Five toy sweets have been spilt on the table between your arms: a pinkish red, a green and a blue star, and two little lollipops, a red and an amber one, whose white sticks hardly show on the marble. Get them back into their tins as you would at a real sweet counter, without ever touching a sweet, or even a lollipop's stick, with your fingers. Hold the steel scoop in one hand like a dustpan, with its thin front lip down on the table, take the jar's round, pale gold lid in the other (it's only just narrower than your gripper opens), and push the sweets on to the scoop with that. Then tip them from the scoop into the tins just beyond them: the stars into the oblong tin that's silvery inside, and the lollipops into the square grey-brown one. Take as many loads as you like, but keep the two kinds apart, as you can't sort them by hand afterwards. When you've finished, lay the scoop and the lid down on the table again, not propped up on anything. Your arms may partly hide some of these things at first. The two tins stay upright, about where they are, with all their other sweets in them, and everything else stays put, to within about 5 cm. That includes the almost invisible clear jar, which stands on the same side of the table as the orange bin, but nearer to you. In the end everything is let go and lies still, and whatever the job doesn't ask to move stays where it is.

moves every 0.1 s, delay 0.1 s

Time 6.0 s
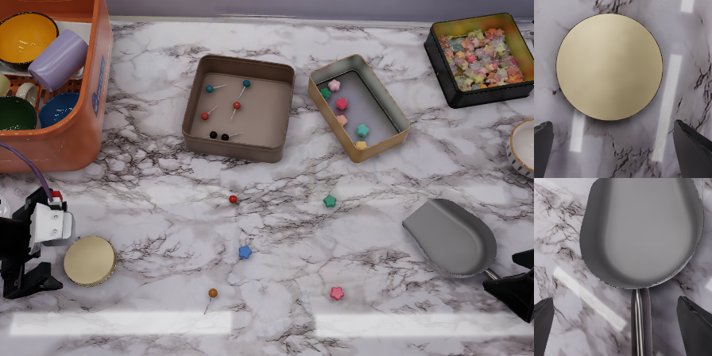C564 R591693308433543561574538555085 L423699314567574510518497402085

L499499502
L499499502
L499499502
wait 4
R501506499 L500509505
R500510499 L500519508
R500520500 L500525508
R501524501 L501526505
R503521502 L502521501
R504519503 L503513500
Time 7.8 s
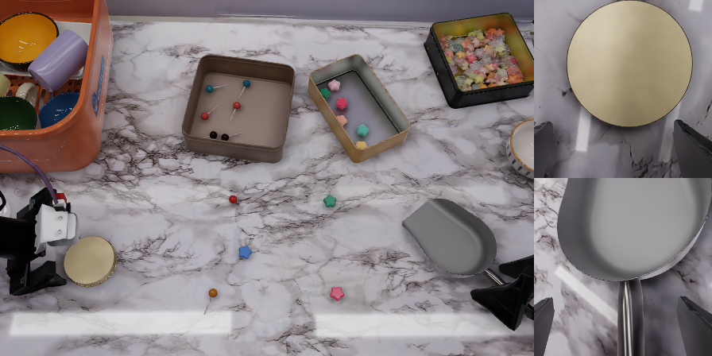C564 R590704307433543560574540555085 L422705317566574512518499402085

R503509502500500498460 L504506496
R503510501500500499463 L503504498
R501511501500500499491 L502502499
R502508501500500498494
R502505501
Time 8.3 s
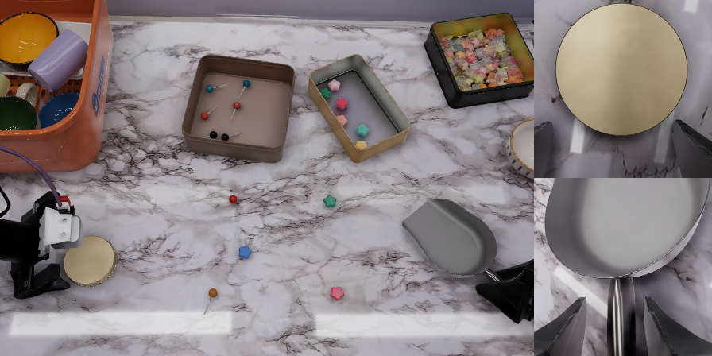C564 R590708307433543560574540555039 L423707316567574510518497402085

R503502502
R503501501
R502501501
R502501501
R502501501
R502501500
R502501500
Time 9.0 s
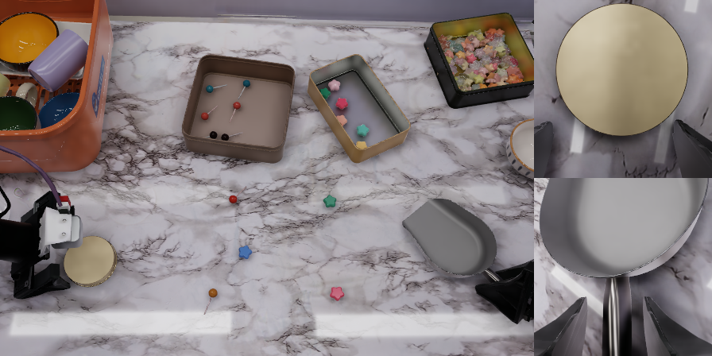C564 R591708308433543561574539555038 L423707316567574511519497402085

R502501500
R502501500
R502501500
R502500500
hold
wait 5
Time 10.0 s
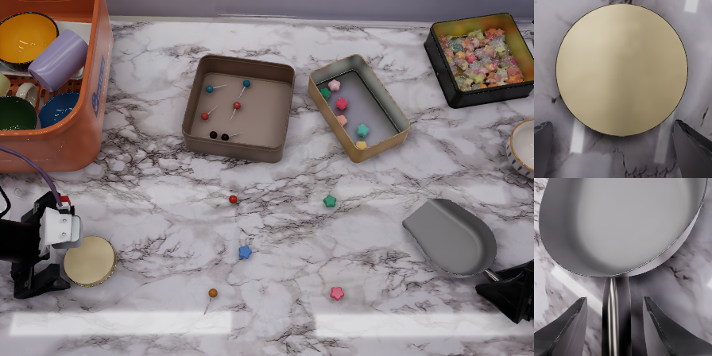C564 R591708308433543560574539554038 L423707316567574510519497402085

hold
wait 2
L504499500500502501500
L508499499500504501500
L508499499500504500500
L507499499501503501500
